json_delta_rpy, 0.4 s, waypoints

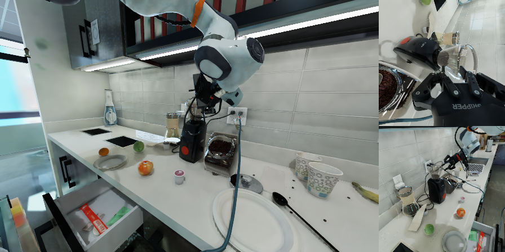R 662 -159 321, 59 66 -47, 31 35 88, 47. Camera 91 -410 355, 85 48 -21, 50 -86 4

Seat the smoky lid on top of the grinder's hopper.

{"arm": {"position": {"x": -5.2, "y": -1.3, "z": 0.1}, "rotation": {"roll": 0.1, "pitch": 0.1, "yaw": -0.3}}}
